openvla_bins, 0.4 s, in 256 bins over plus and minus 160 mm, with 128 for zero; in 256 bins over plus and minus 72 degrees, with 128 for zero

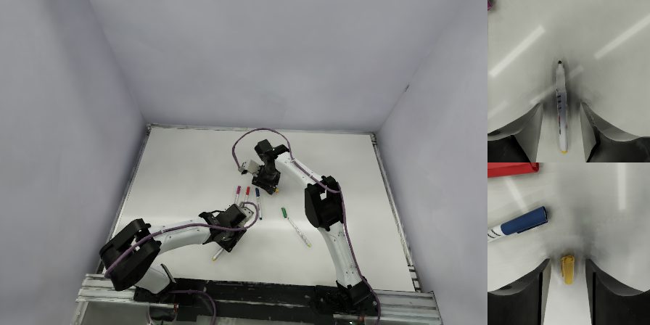R 114 108 1094, -16 51 84, 30 -79 54, 37. L -62 298 962, 22 32 92, 77 52 -36, 38. Camera 978, -1 -57 -82

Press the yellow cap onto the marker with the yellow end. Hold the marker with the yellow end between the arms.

128 128 128 128 128 128 0 129 128 127 128 129 128 0
